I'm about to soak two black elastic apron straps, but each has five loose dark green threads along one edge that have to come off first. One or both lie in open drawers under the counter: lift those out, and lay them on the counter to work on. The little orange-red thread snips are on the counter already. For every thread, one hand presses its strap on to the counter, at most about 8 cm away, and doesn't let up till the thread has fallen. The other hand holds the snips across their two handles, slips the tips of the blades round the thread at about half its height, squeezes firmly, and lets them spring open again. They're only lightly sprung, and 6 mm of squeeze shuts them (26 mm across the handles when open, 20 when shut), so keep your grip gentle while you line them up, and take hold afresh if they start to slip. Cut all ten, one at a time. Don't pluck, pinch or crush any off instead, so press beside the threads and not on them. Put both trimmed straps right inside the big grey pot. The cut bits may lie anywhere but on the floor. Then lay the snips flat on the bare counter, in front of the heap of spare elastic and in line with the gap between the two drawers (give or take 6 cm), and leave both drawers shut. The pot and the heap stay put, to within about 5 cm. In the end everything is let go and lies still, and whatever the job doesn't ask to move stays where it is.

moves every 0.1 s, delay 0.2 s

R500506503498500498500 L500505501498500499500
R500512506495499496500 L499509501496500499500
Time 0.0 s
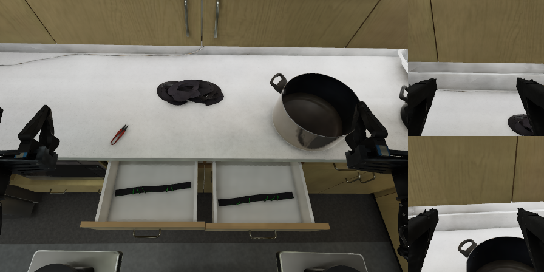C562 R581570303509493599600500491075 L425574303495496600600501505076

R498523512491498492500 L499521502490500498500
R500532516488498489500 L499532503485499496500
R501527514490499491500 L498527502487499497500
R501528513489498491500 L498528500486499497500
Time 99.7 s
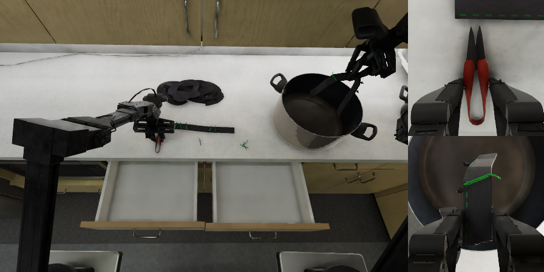C562 R611613361484598513517490598027 L459690344500600499600500500024

R500494499
R500494499
R499495499
R500496500
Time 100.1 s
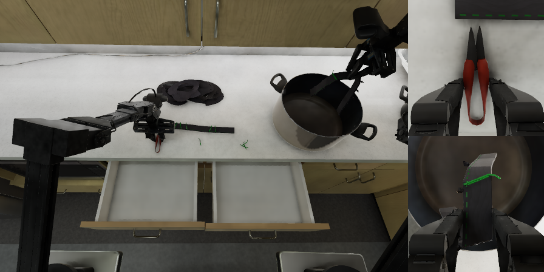C562 R611612362484598514517489598027 L459690344500600499600500500024

hold
hold
hold
hold
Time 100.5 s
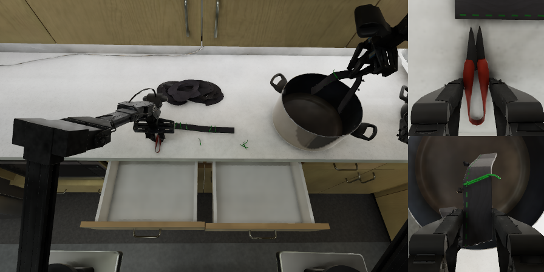C562 R611611361484598515517488598027 L459690344500600499600500500024

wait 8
R500510501
R501518502498500500490
R502531503
R502543503496499501490
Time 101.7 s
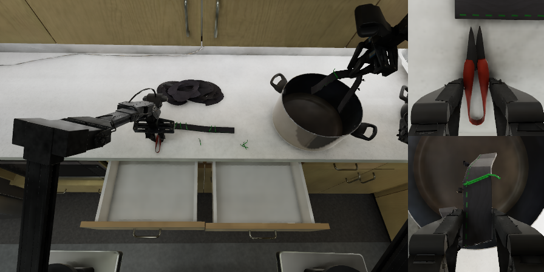C562 R611611362484597516517487598027 L459690344500600499600500500024

R502548503496499501490
R502550503495500501490
R503551503495500501490
R503551503496500501490
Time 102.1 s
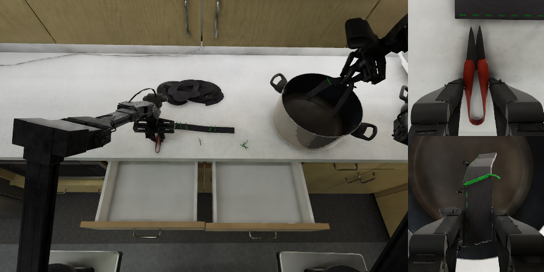C562 R612624364484598514517489598027 L459690344500600499600500500024

R502536501497500501490
R501537500496500501490
R500542499496499501490
R501548500496499501490
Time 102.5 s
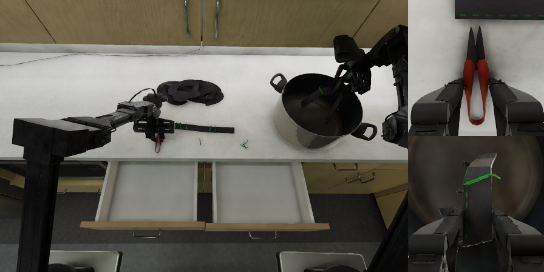C562 R613636365483598511518492598027 L459690344500600499600500500024

R500534500
R500535499
R499538499498500500490
R499547498497500501490
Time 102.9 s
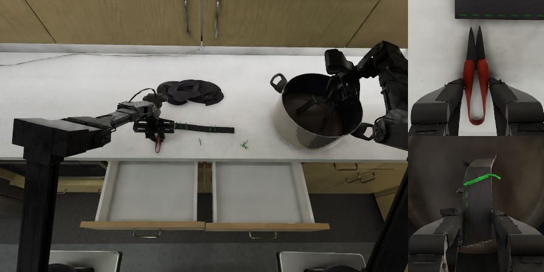C562 R613648366482598509517494598027 L459690344500600499600500500024

R498536497496500501490
R497536496496500501490
R498540497
R498539498
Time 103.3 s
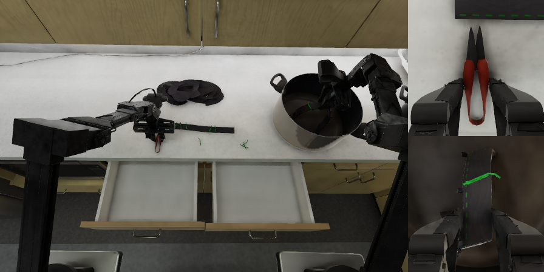C562 R614660366481598507518497598027 L459690344500600499600500500024

R498534499
R497529499
R497526499
R497522499
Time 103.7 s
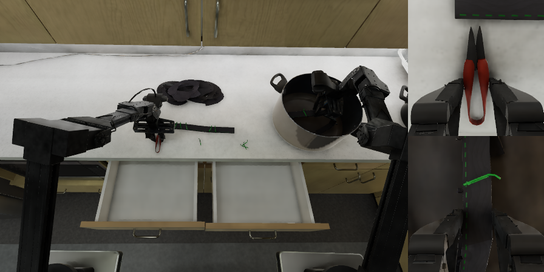C562 R614671365481598506518498598027 L459690344500600499600500500024

R497517499
R497515499
R496514499
R496512500
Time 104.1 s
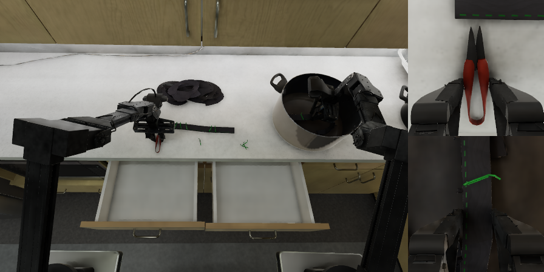C562 R614676365481598506518498598027 L459690344500600499600500500024

R496512500
R496513499
R496511499
R496508499499498500522
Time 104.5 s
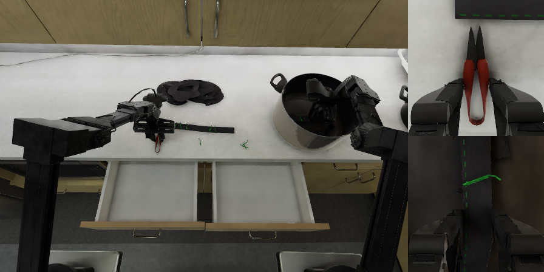C562 R614679365481598506519498598027 L459690344500600499600500500024

R496505499499498500522
R496505499499499500515
R496505499
R496505498
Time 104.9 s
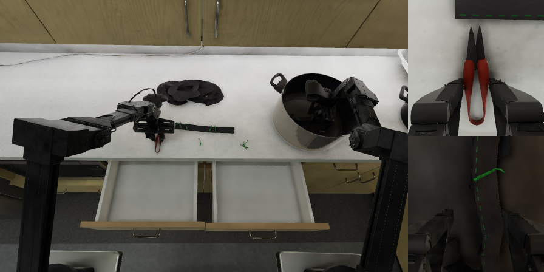C562 R614680365481598506518497598048 L459690344500600499600500500024

R497503499
R498503498
R498502499
R498502499
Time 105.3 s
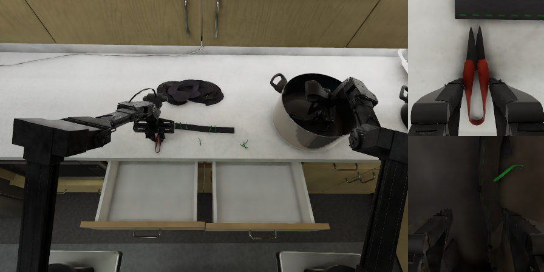C562 R614680365481598506518498598048 L459690344500600499600500500024

R497501499
R498500500
hold
hold
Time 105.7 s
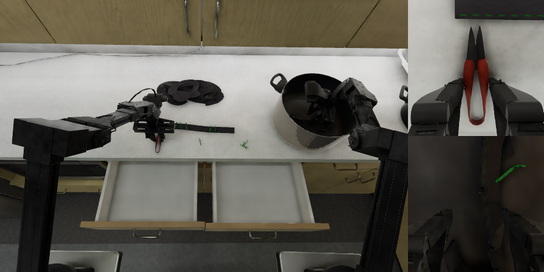C562 R614681365481598505518498598048 L459690344500600499600500500024

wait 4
R499492499
R500484498
R500468495501500501500
R499453495503499502500
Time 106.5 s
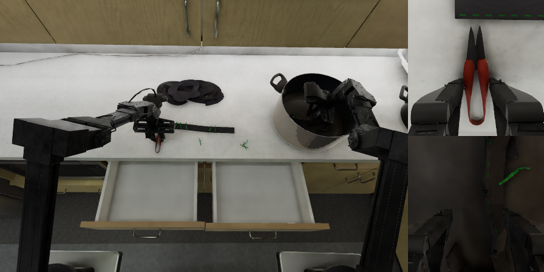C562 R613682363481598503518500598048 L459690344500600499600500500024

R500450495503500503500
R500450492503500504500
R501452488502501505500
R503450487503501505500
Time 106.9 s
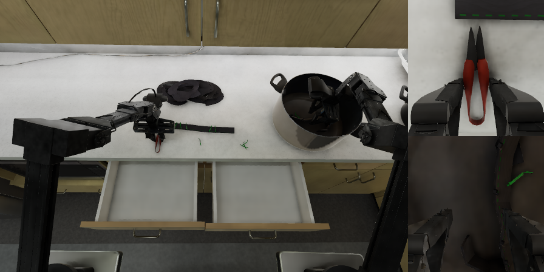C562 R610669360477597503516501599048 L459690344500600499600500500024

R505463492503501503500
R500465491503501504500
R495462488502501505500
R492455487503500506500
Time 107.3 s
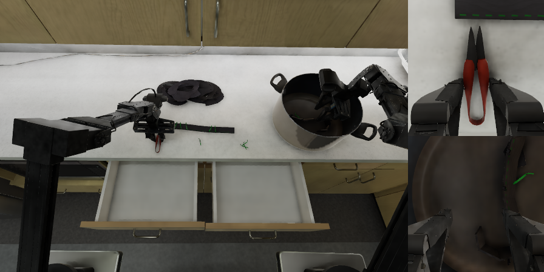C562 R609658356472596504516501599048 L459690344500600499600500500024

R482462490503500507490
R473473493502501507490
R466480495502501506494
R460486498502500505489
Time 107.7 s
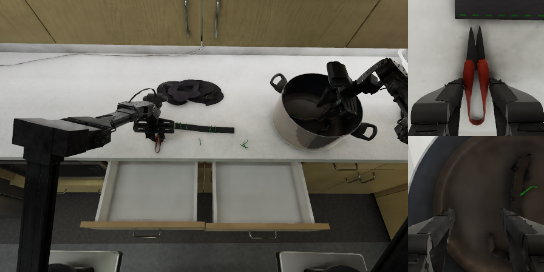C562 R604648352465594505516501599042 L459690344500600499600500500024

R456490501502500505490
R455494502502500505495
R471494501502500504500
R471494501502501504490 L502494500
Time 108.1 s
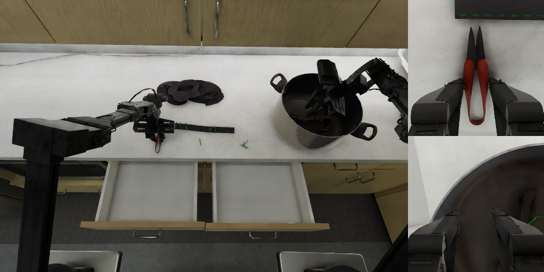C562 R589646351459591505516501599029 L459690344500600499600500500024

R467493502502501504490 L503489499
R460494501502501504494 L503484499
R469494502502500503500 L503485500
R468495502502500504491 L516485495501501498500
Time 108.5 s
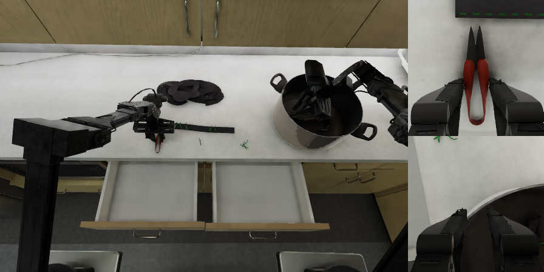C562 R578646351455589506516501599019 L458690343500600498600500500024

R467496502502501505491 L529487489501501497500
R462496502502501505495 L540488484501502496500
R470495502501500503500 L533489489502503497500
R470499502502500505500 L534490493502503497500
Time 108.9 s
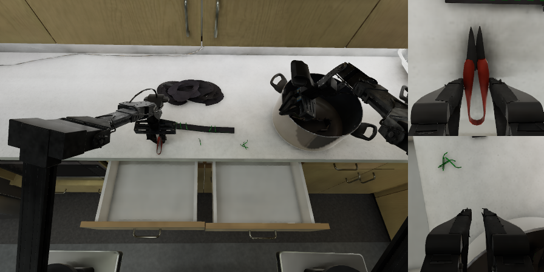C562 R567647351451587507516501599011 L464688340502600498600498499024

R470505503502501507500 L537492497501502497500
R466511504502501508500 L542493497501501497500
R473511502501500506500 L536493498501502497500
R476521501500500507490 L538497497501502498500
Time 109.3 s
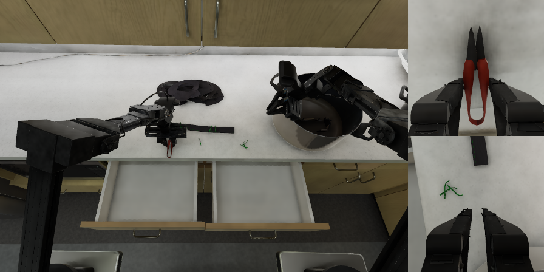C562 R557648352445583509516500599011 L475686337505600498600495498024

R480530502500500508490 L539500498500502498500
R480535504500500510500 L543501497500502497500
R484527502499500507500 L535501496500502498500
R485526504500500507500 L536501496500502498500
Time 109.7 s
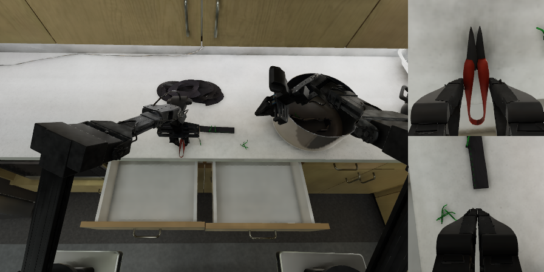C562 R549656353438578509515500599000 L487685337508600499600492495024

R485528507501500508500 L539502497500502498500
R484534507501500509500 L544502496500502497500
R488524506501501506500 L536501495500502498500
R485522507501501505500 L537501498500502498500
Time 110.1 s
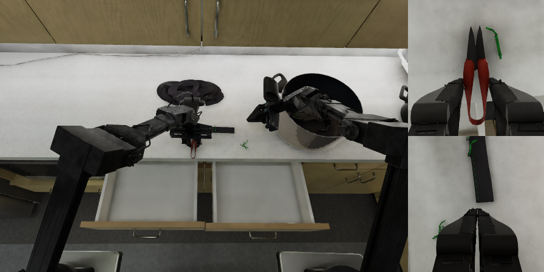C562 R544667353431572509514502599000 L499686336510599499599489494024

R482524507501500505500 L538501501500502498500
R479526505501499505500 L539501502500502498500
R479523505501500503500 L530500503
R482518505 L519499505
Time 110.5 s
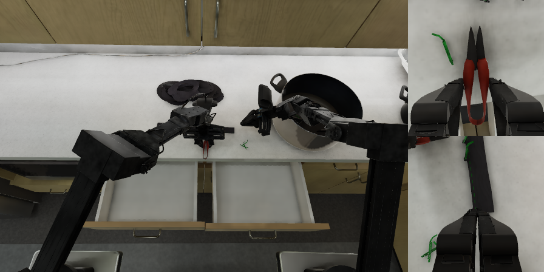C562 R539675354428568509514502599000 L510687336512599498599487493024

R484515504 L510499507
R487512504 L507498507
R489509504 L506498507
R491507504 L504498504
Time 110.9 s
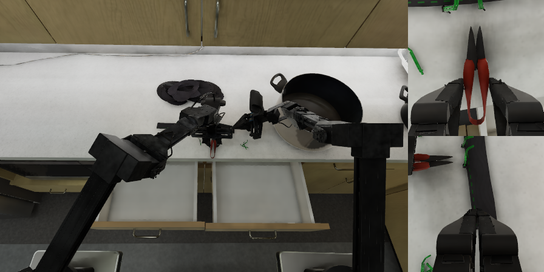C562 R534681355427568509515502599000 L515687338513599498599487491024

R492506503 L502499502
R492505503 L502498502
R492505503 L502499501
R491506503 L502498502
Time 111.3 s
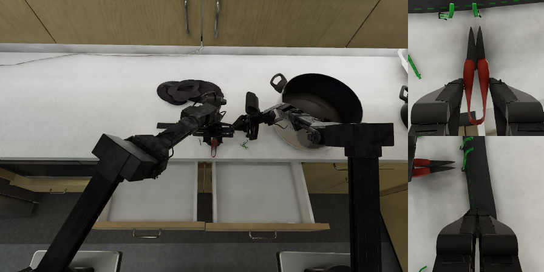C562 R532683355427568509515502599000 L516687338513599497599487491024

R493504503 L502498502
R496502502 L502499501
R498500503
R499500503
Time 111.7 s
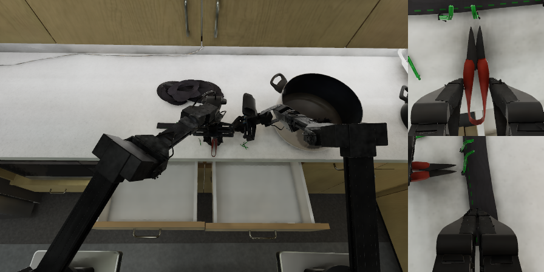C562 R530685355427568509514502599000 L516687339513599498599487491024

R499499503
R499500503
R499500502
hold
hold
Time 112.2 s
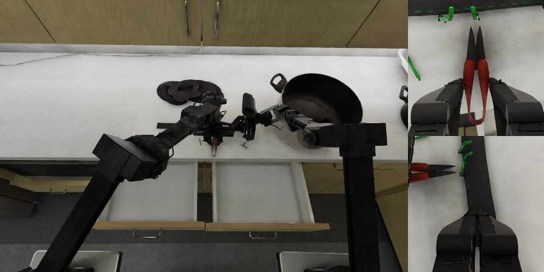C562 R530685356427568510515502599000 L516687339513599498599487492024

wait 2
R495502501
R490504502
R485505502
R485505502
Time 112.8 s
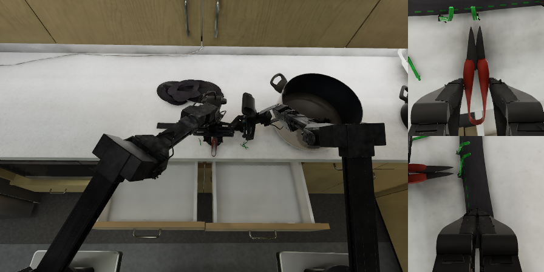C562 R528685357427567510515501599000 L516687339513599498599487492024

R490504501
R494504501
R497505501
R500506500
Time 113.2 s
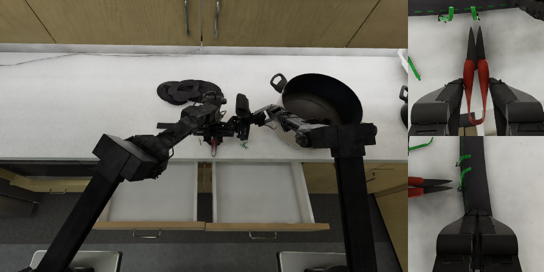C562 R524687357427567510514501599000 L516687339513599498599487492024

R501505499
R501506497
R502508495
R503509494
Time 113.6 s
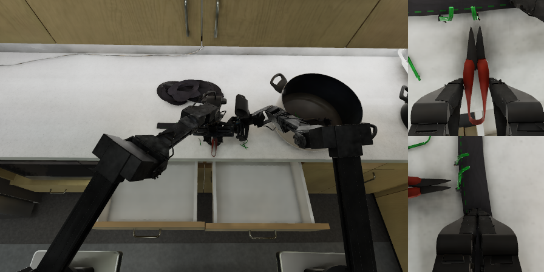C562 R524688357427567510515501599000 L516687339513599498599487492024

R503509493
R503509493
R503508493
R503508493
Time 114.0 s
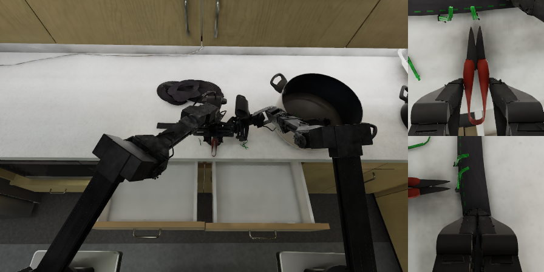C562 R524688357426566511515500599000 L516687339513599498599487491024

R503508494
R503508494
R503508494
R503508495
R503508495
R503507495
R503507495
R503508494
R503507495
R503508494
R503507494
R503507494
R503507495
R503508494
R503507494
R503507495 L499500502
R503508494 L498501503
R503507495 L498500505501500501500
R503507495 L498501505
R502507494 L498501507
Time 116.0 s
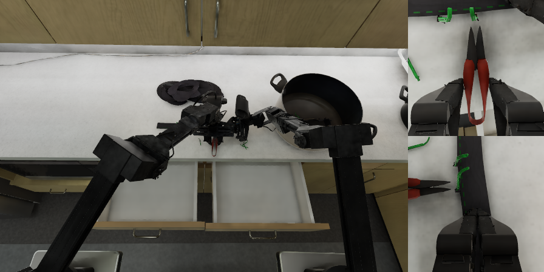C562 R524688357426566511515500599000 L516686339513599498599487491024

R503507495 L499501507501500502500
R503507495 L498501506
R502507494 L498500504
R503506495 L498500502
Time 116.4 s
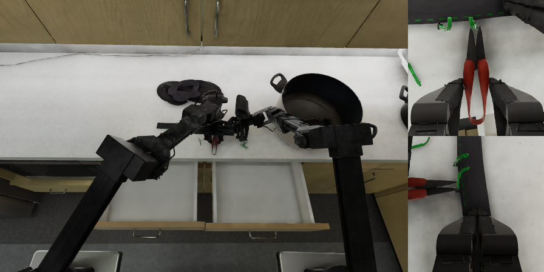C562 R524688357426566511515500599000 L516687341512599499599488491024

R503507495 L499500502
R502507494 L499500502
R503507495 L498501501
R502507494 L499500501
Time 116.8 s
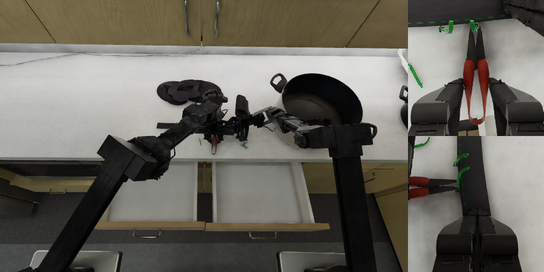C562 R524688357426566511515500599000 L516687341511599499599489491024

R502507495
R503507495
R503507495
R503508494
R502507495
R502507495
R503507494
R502507494
R503507495
R503507495
R503507495
R503507495
R503507495 L500500500500500500482
R503507495 L500500500500500500482
R503507495 L500500500500500500485
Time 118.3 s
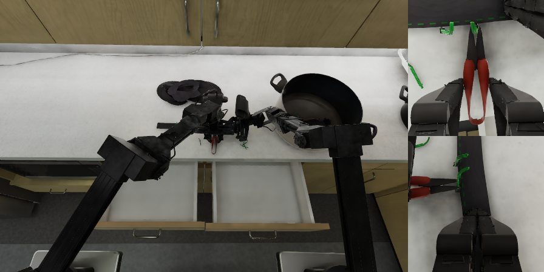C562 R524688357426566511515500599000 L516687341511599499599489491022

R503507495 L500500500500500499486
R503507495 L500500500500500499504
R503507495
R502507495 L499501499500500500491
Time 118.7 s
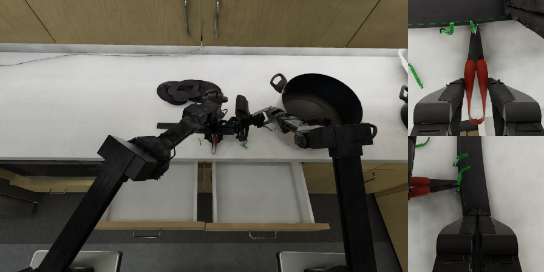C562 R524688357426566511515500599000 L516687341511599499599489491021

R503507495 L499501499500500500489
R502507494 L496499494499500499504
R503507495 L494498489498500498500
R502507494 L494495492
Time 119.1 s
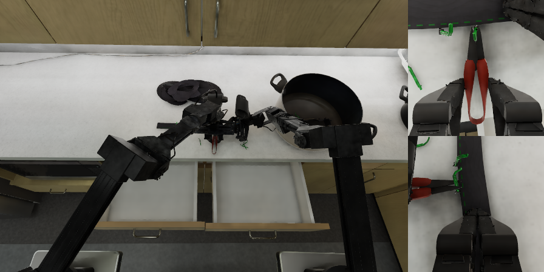C562 R524688357426566511515500599000 L516688340512599499599488491022

R502507495 L495488502
R503507495 L493487506
R503507495 L492488507
R503508494 L492488508
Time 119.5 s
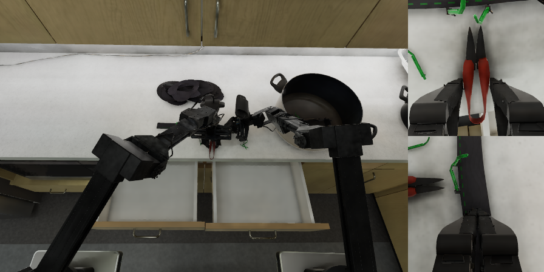C562 R524688357426566511515500599000 L513689337512599496599488491025

R502507494 L493488507
R503507495 L495488507
R502507494 L498488507
R503507495 L500489506
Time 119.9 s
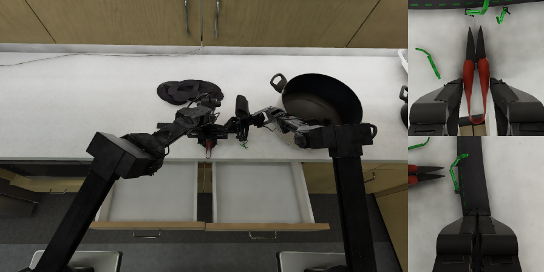C562 R524688357426566511515500599000 L510689338512599496599488492025

R502507494 L501488506
R502507495 L502488505
R503507495 L501491504
R502507495 L500495502
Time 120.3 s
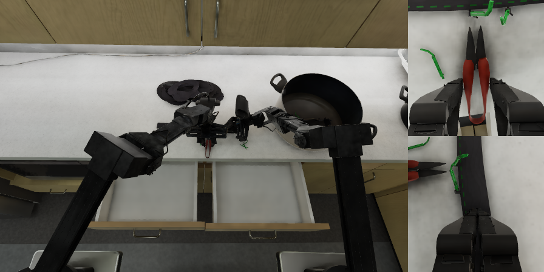C562 R524688357426566511515500599000 L510688338513599497599487491025

R502507494 L499498502
R503507494 L499499502
R503507495
R502507494
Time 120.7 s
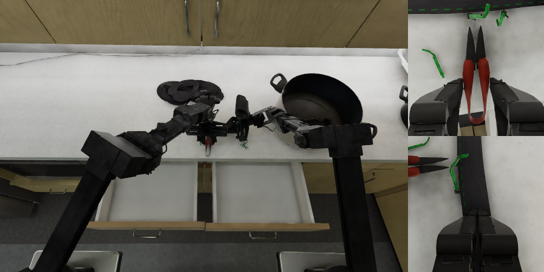C562 R524688357426566511515500599000 L510687339513599498599487491025

R502507495
R503507495
R503507495
R503508494
R503507495
R503507495
R503507495
R502507494
R503507495
R503507495
R503507495
R503507495 L500500500500500500487
R503507495 L501499500500500499487
R502507495 L500499500500500499504
R503507495 L500500500500500500505
